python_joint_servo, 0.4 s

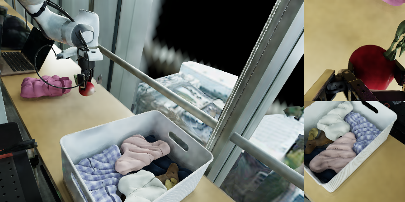R joints 34 51 -2 -81 0 132 74, 615 394 89, 2 0 -100, 66 75 1, 61. Camera 293 -411 554, 61 63 -48, 78 -58 22
arm.servo_j([0.596, 0.884, -0.031, -1.415, 0.001, 2.308, 1.298])
arm.gripper.move(0.061)

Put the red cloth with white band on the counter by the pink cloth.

arm.servo_j([0.596, 0.986, -0.026, -1.306, 0.014, 2.283, 1.322])
arm.gripper.move(0.022)
